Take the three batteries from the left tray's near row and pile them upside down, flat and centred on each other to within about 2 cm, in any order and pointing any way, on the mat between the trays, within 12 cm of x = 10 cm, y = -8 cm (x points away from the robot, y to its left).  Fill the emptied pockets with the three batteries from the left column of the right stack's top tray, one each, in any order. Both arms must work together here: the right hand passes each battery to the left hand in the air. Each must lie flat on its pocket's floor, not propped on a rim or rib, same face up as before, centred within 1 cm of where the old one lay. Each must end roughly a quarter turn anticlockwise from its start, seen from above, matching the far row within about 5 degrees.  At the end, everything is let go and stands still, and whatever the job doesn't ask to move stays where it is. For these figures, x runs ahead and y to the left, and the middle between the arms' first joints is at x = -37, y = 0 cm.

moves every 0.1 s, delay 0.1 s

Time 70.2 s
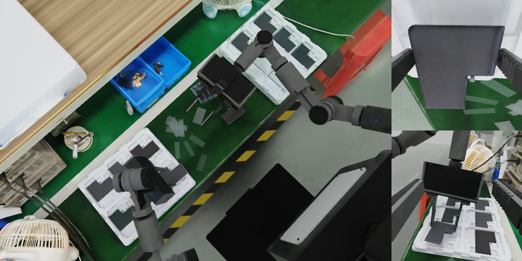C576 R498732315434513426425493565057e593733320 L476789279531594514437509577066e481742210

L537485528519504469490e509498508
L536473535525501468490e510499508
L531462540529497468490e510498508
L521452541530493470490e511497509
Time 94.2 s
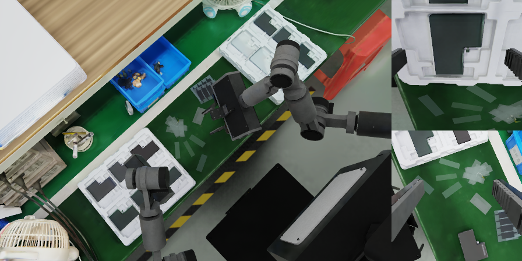C576 R508736312454588493465489593057e582724306 L470782276512599510432500574081e479740211

hold
hold
hold
hold
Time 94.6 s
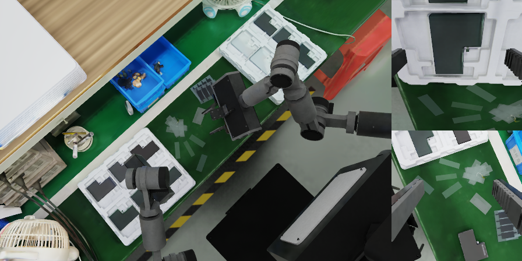C576 R508736312454588493465489593057e582724306 L470782277512599510432500574081e479740211

hold
hold
hold
hold
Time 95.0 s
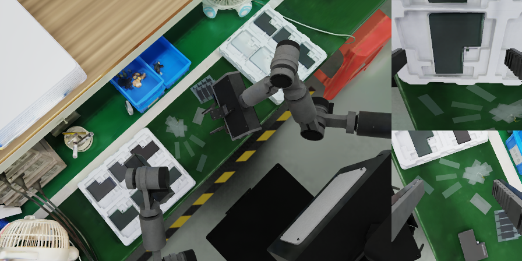C576 R508736312454588493465489593057e582724306 L470782277512599510432500574081e479740211

hold
hold
hold
hold
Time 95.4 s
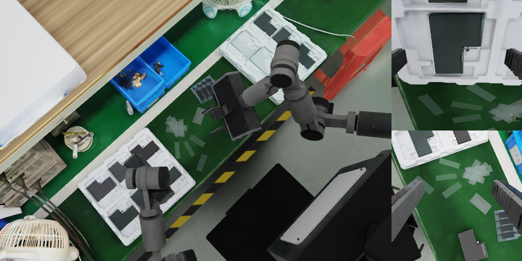C576 R508736312454588493465489593057e582724306 L470782277512599510432500574081e479740211

done
